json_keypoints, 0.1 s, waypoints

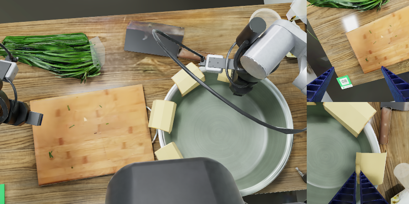R 380 -257 132, 3 14 -99, 96 -27 0, 9. L 320 313 236, 13 -4 -99, -31 -95 0, 103. Camera 130 -6 1148, 20 -2 -98, -10 -100 0
{"right": {"points": [376.0, -273.3, 250.8, 366.3, -253.1, 132.0, 394.1, -260.9, 131.9]}, "left": {"points": [303.6, 318.2, 354.4, 300.7, 255.2, 235.3, 338.4, 371.8, 235.8]}}

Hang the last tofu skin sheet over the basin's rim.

{"right": {"points": [375.7, -273.7, 250.2, 370.3, -255.1, 131.4, 389.6, -260.4, 131.3]}, "left": {"points": [303.5, 319.4, 354.7, 300.2, 255.4, 235.9, 338.1, 372.9, 235.8]}}
